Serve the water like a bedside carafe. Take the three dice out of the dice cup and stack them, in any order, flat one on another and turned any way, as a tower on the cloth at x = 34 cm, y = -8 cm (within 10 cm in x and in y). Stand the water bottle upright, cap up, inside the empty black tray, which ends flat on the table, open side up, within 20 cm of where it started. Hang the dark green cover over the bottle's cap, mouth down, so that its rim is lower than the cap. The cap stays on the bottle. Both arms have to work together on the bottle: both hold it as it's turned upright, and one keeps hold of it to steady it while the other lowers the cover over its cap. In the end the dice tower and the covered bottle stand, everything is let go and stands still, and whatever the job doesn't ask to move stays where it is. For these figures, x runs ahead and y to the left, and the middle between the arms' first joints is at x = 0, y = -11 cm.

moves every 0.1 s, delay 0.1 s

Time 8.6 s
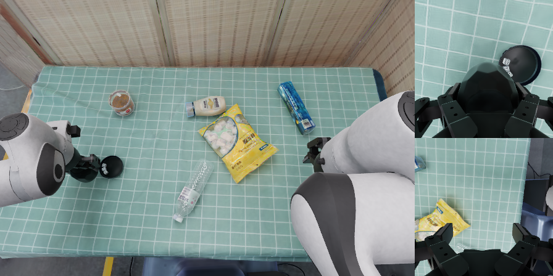C568 R559641280499600501502501400085e564557161 L401697302497600499599503514071e427555222

L465495468501495497490
L465496469502495497490
L465498470502495497490
L472508474502496497490
L480515478502498497490
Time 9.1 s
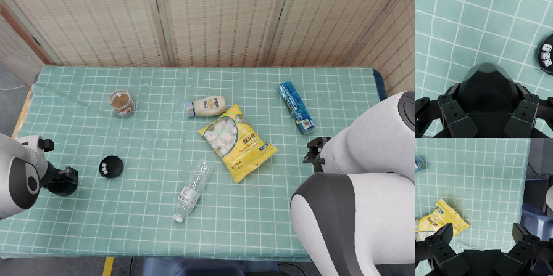C568 R559641280499600501502501400085e564557161 L385698291498600498597503522071e424554219

L488518484502499497490
L496523491502500497490
L499524495502501497490
L501524498501501497490
L501521498501501497490
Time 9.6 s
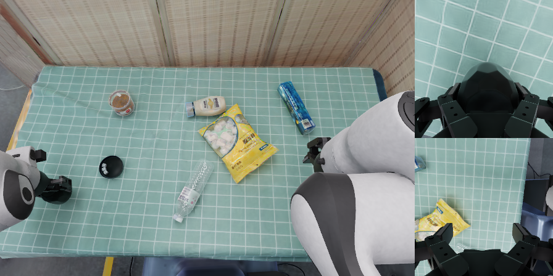C568 R559641280499600501502501400085e564557161 L381703286498600499597502525071e421555220

L500518498501501497490
L499514499501501497490
L499513500501502498490
L499512500
L499513501
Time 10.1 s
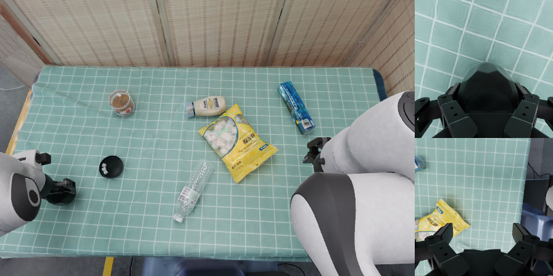C568 R559641280499600501502501400085e564557161 L381708286498600499597502525071e419557224

L499511500
L499509500
L499507501
L498505501
L498504501
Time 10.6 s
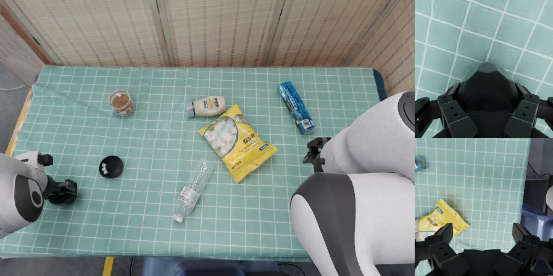C568 R559641280499600501502501400085e564557161 L381710286498600499597502525071e418558226

L498504501
L499503501
L500502501
L501501501
L502500502
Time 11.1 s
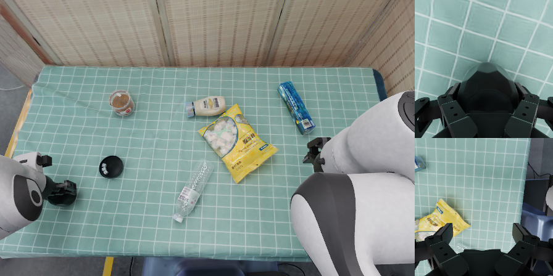C568 R559641280499600501502501400085e564557161 L380711285499600500597501523071e417559226

L502499501
hold
hold
hold
hold
